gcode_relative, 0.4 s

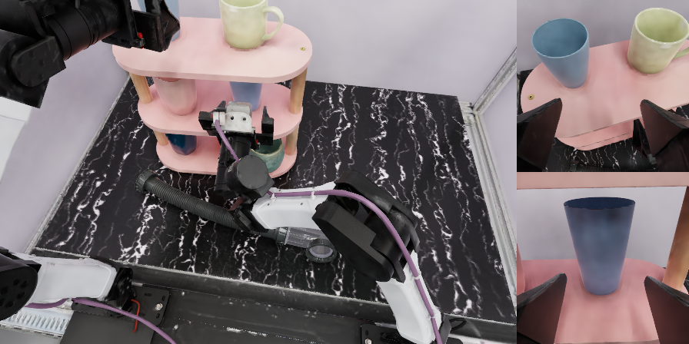R 372 95 262, 95 3 31, 4 -100 0, 86. L 342 235 473, 96 -21 -20, -21 -98 1, 87. Camera -121 -14 767, 55 9 -83, 16 -99 0

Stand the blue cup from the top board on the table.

T1 G91 G1 X-0.1 Y-0.2 Z1.0 A0.1 B-0.1 C-0.1 S87.1
T2 G91 G1 X0.0 Y0.0 Z0.0 A0.0 B0.0 C0.0 S87.4
